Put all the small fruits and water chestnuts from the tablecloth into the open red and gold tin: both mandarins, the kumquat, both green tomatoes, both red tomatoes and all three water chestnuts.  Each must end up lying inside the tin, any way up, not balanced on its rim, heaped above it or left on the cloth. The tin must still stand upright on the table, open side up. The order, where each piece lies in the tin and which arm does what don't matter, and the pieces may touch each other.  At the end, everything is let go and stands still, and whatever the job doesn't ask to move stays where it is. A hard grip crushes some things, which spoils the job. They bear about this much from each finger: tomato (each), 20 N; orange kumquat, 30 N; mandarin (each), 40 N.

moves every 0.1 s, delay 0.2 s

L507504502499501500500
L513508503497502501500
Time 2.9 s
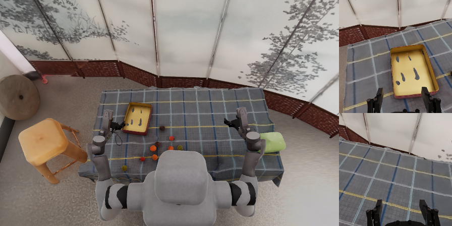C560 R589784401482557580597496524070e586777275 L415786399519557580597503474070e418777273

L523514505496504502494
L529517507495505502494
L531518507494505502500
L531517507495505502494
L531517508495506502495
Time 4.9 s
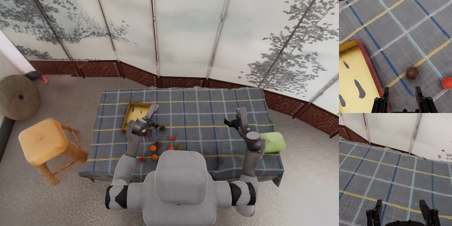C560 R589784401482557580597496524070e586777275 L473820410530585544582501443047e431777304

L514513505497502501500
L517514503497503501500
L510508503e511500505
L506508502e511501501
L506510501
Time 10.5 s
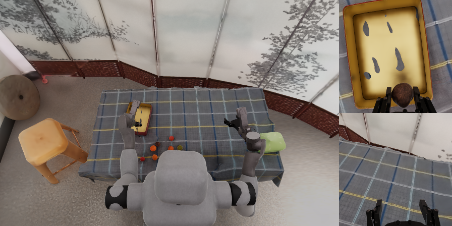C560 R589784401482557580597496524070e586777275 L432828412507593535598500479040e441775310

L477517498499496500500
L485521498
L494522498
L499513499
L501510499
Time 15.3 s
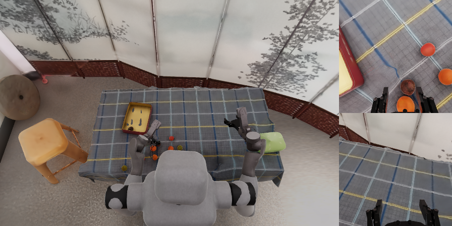C560 R589784401482557580597496524070e586777275 L471831384529587540581500442051e443782277

L506506495
L507506495500501500500
L507505495
L505504496
L503502498
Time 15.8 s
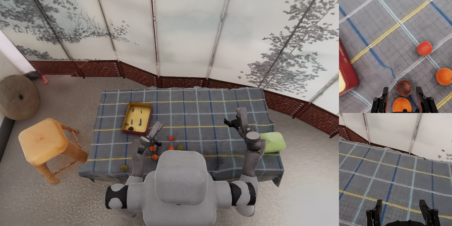C560 R589784401482557580597496524070e586777275 L473833382529587540581500441051e443782276

L501501499e495500500
hold
hold
hold
hold
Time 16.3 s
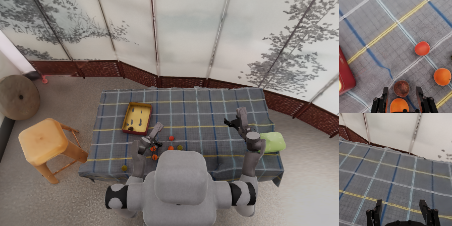C560 R589784401482557580597496524070e586777275 L474834382530587540580500441051e443782275

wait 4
L500508500
L501517500
L502523499
L501525499
L500519499500500499494e495500500
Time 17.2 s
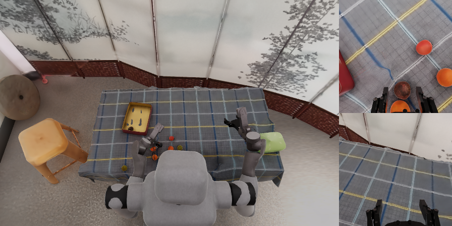C560 R589784401482557580597496524070e586777275 L474840382530587540580501440051e443782275

L500513498500500499494e490500500
L498507498500501501488
L500503499499500500488
L501501500500500500488
L501500500500500500488
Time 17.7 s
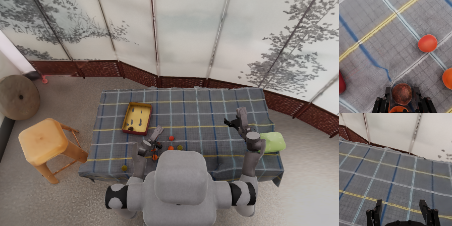C560 R589784401482557580597496524070e586777275 L474845382530587540580500440036e442782275

L501500500500500500488e491500501
L501500500500500500494e490500502
L498499501500501501494
L499497500500500500494
L500485500500500500504
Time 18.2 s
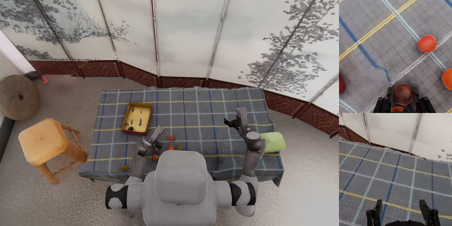C560 R589784401482557580597496524070e586777275 L474845382530587540580500440035e440782275

L500475500
L496462508
L491454514
L492468513
L498488506
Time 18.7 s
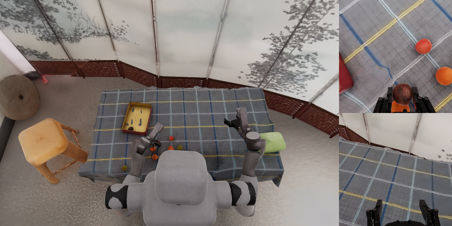C560 R589784401482557580597496524070e586777275 L472831383530587539580499440035e436782278

L502500499
L501501498
hold
hold
hold
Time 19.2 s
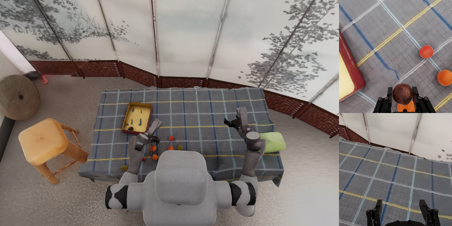C560 R589784401482557580597496524070e586777275 L471828385530587540580500440035e433781281

hold
hold
hold
L492498506499496500500
L484497512498492501500
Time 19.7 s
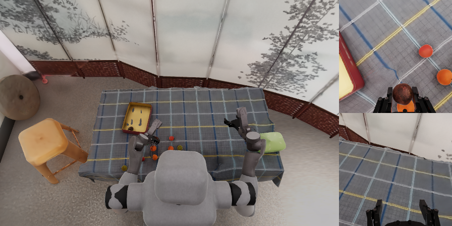C560 R589784401482557580597496524070e586777275 L471829385530587540580500440035e434781282

L477496519497489501500
L475496521496488501500
L473497522496487502500
L478498521496487499500
L478499521496487499500
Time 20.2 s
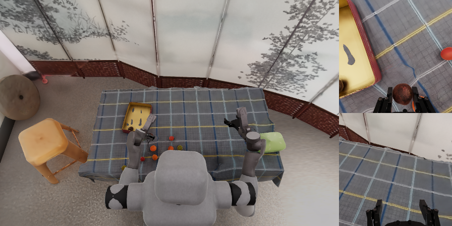C560 R589784401482557580597496524070e586777275 L459827393519590539589501455035e439781289

L475499522496487500500
L477499521496487500500
L476499521496487500500
L479505520497489500500
L480510520498491500500
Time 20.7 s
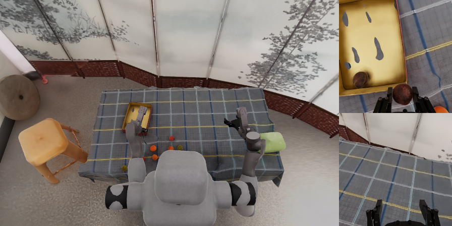C560 R589784401482557580597496524070e586777275 L446828403508593535597500477035e452779301

L488519512498496499500
L495521507
L498521502
L500511501e496501500
L502509500e496501499
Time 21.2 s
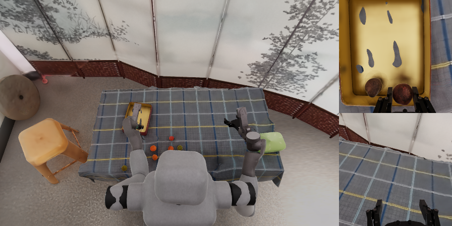C560 R589784401482557580597496524070e586777275 L439836409505594534599500484035e456775309

L499511499
L501513498
L502511499
L503509499
L502508500e495502498
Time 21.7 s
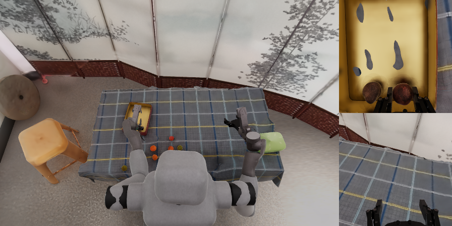C560 R589784401482557580597496524070e586777275 L439840409505594534599500484035e455775309

L502508500e494502498
L498508498
L501505498500500500516
L501502499500500500516
L502502499500500500512
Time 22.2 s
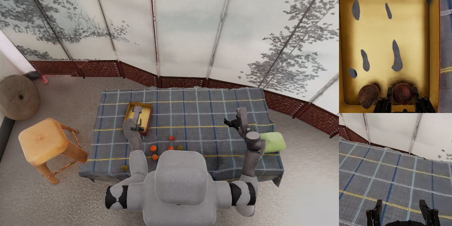C560 R589784401482557580597496524070e586777275 L439843410505594534599500484043e454775309

L502501500e496501499
L502501500e495501499
hold
hold
hold
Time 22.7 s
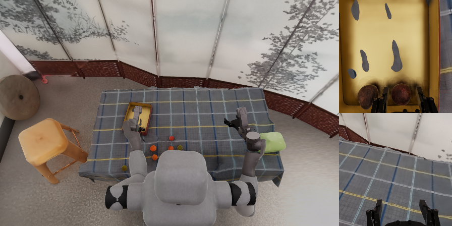C560 R589784401482557580597496524070e586777275 L439843410505594534599500484051e454776308

hold
hold
hold
hold
L500487500
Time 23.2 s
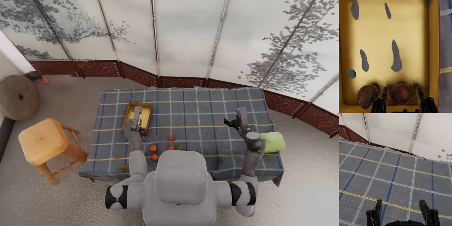C560 R589784401482557580597496524070e586777275 L440843410505594534599500484051e453776308

L500474500
L502464498502504500500
L506462493503507499500
L513476482504509500500
L520489476505510499500
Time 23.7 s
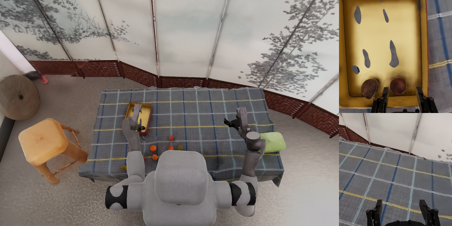C560 R589784401482557580597496524070e586777275 L442830407509593535598499478051e449778303

L521498472504510499500
L520499472503510499506e487508465
L522499471503511498506e484507465
L518501471503510500500
L520501471504510499500
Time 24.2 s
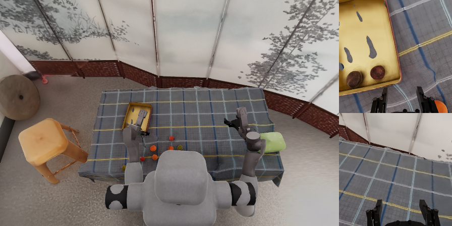C560 R589784401482557580597496524070e586777275 L452828394518591538592498462056e446781290

L522500471504510499500
L520501473503509499500e488500470
L515500483502506499500e485499481
L507505487501504500500
L509507489501504499500
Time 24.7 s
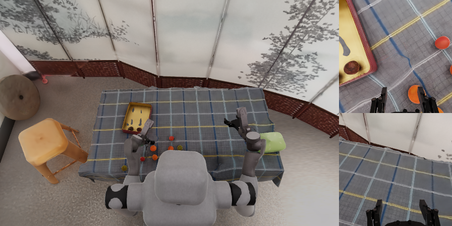C560 R589784401482557580597496524070e586777275 L460829382525588540586499448056e443782275

L509508488501503499500
L508505491501502500500
L507504493501502499500e493499492
L506503495e491499494
L502504494500502501500
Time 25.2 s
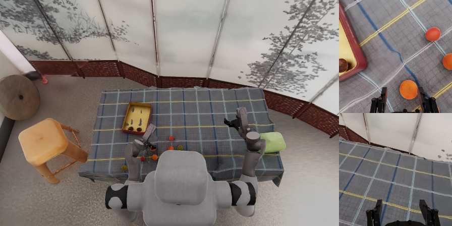C560 R589784401482557580597496524070e586777275 L465832377529587540583499444056e442781269

L505503494501502500500
L505503495
L504502496500501499500
L503500499e496500499
hold
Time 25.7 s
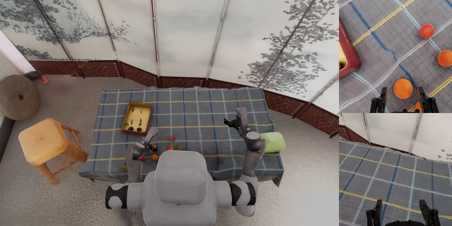C560 R589784401482557580597496524070e586777275 L466834374529587540581499442056e440781267

hold
hold
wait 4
L500508500
L500517500
L500523499
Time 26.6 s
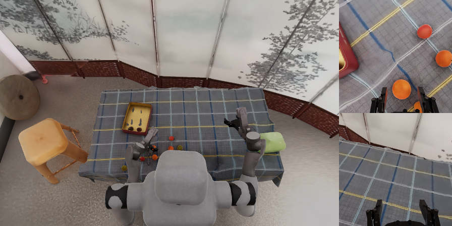C560 R589784401482557580597496524070e586777275 L466835375530586541581500441056e440781267

L500524498
L500518498499500500494e495500500
L500513498500500500494e490500500
L499507499500500501488
L500503499499500500488
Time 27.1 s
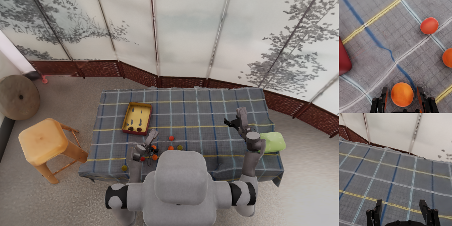C560 R589784401482557580597496524070e586777275 L466844375530586541581500442050e441781266

L500501499500500500488
L500501500500500500488
L500501499500500500488e491499501
L500501499500500500488e490499501
L499499500500501501488
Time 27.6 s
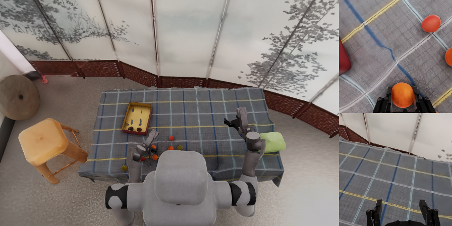C560 R589784401482557580597496524070e586777275 L466844374530586541581499442035e439781267

L500497500500500500494
L500485500500500500494
L500475500500500500494
L497462509501500500504
L493454516
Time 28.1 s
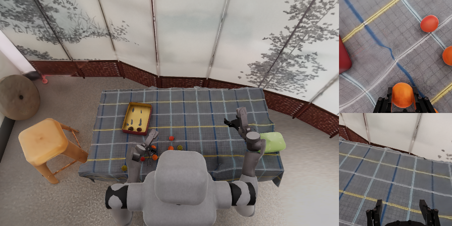C560 R589784401482557580597496524070e586777275 L466838374529587539581499442035e435781268

L494468514
L498488507
hold
hold
hold
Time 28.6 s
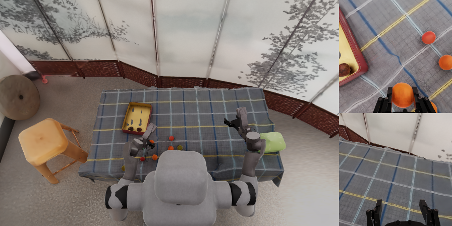C560 R589784401482557580597496524070e586777275 L464828378529587541581500442035e431781274

L496500508499498500500
L490498517498494501500
L485496527497491501500
L484496532497490501500
L484496532497490501500e520502532
L485497531497490501500e530501532
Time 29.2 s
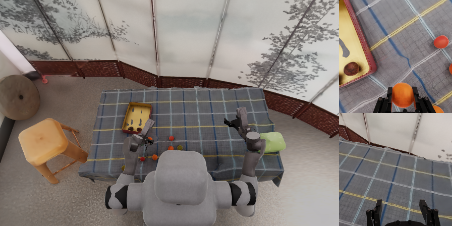C560 R589784401482557580597496524070e586777275 L459828387523589539587499451035e434781282

L487498533497489500500
L488498531497490499500
L488498530497490499500
L486499531497490500500
L487498532497490500500
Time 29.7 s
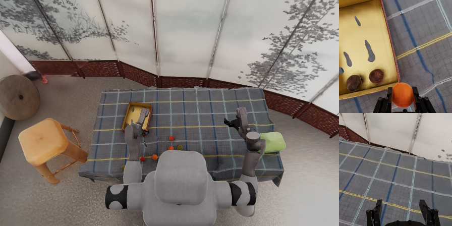C560 R589784401482557580597496524070e586777275 L450828402513592537595500468035e446779298

L486498532497490500500
L487503530498491500500
L487508529498492500500
L493517520499496499500
L498520511
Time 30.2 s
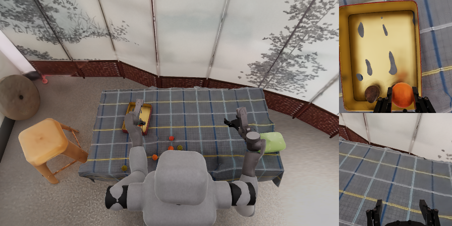C560 R589784401482557580597496524070e586777275 L442830418505594534599501484035e455773314

L500521504
L500511502
L501508502
L501510502e494501501
L502511500e493501500
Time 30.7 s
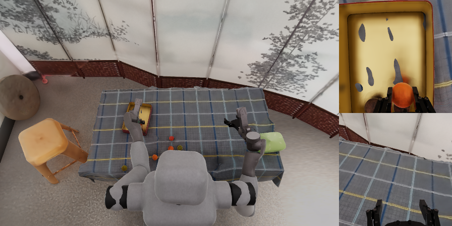C560 R589784401482557580597496524070e586777275 L441837420505594534599500484035e456770319

L497509498
L499509499
L499508500
L500508500
L500506501
